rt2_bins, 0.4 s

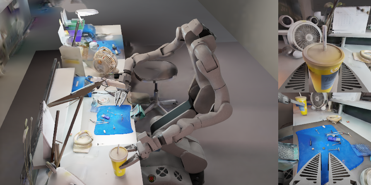R 504 -37 45, 33 74 -59, 91 -41 -1, 21. L 517 542 106, 93 15 -35, 16 -99 0, 99. Camera 516 1569 1246, -8 -82 -56, -99 10 0

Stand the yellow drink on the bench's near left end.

0 132 144 126 127 129 138 210 126 131 120 128 128 128 59
